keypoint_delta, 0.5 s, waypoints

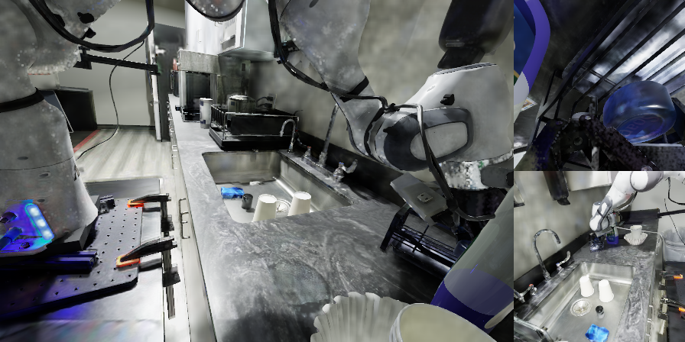R 442 253 289, 44 89 -12, 21 3 98, 68. Camera 299, 4 39 92, 99 -11 0

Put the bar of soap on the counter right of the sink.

R499497502509501539492499460
